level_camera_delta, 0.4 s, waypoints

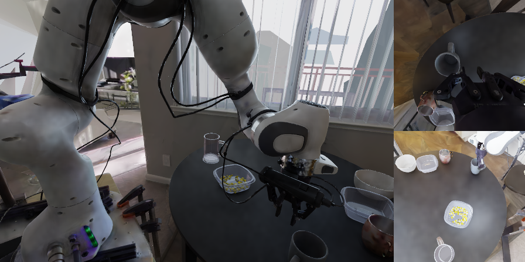R 266 464 459, -2 100 -2, -68 0 73, 42. Camera 611, 0 38 92, 100 -1 0

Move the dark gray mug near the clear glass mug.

R524506474503499498499
